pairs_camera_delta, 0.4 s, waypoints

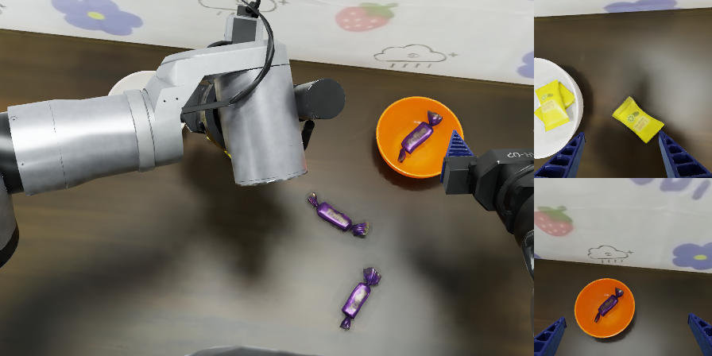R 254 -45 707, -3 -57 82, 100 -2 2, 103. L -53 -79 861, -16 -11 98, 98 12 17, 65. Camera 880, 0 -34 -94

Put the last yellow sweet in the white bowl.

L: position x=+9 y=+17 z=+18 rotation rx=-0.6 ry=-0.2 rz=-26.5 grip=+1
